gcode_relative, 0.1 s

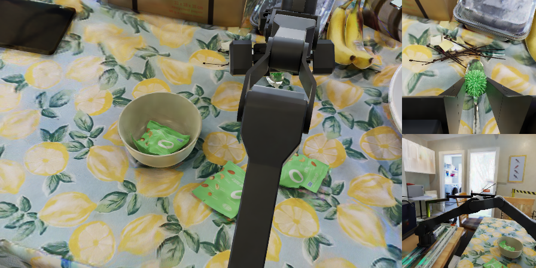R 622 -31 46, 56 10 -82, 16 -99 -1, 24. Camera -202 4 860, 62 8 -78, 14 -99 0

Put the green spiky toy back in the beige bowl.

G91 G1 X-10.2 Y13.0 Z18.3 A-0.9 B1.4 C3.5 S18.9
